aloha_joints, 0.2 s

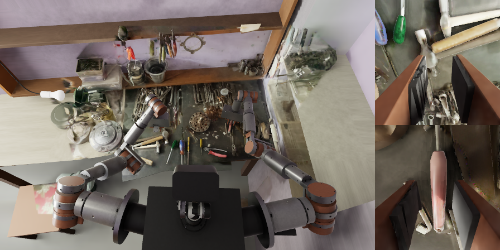R joints -41 98 121 -46 -26 89 13, 621 -244 38, 1 1 -100, -28 -96 -1, 28. L joints -128 -99 118 -90 -14 125 133, 496 205 150, 0 -1 -100, 1 100 -1, 21. Camera -149 17 1300, 51 1 -86, 3 -100 0
[-2.237, -1.736, 2.054, -1.562, -0.244, 2.186, 2.316, 0.29, -0.713, 1.712, 2.114, -0.809, -0.451, 1.554, 0.224, 0.39]

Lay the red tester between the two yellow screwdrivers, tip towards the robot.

[-2.237, -1.736, 2.054, -1.562, -0.244, 2.186, 2.316, 0.27, -0.712, 1.697, 2.093, -0.787, -0.432, 1.548, 0.238, 0.38]
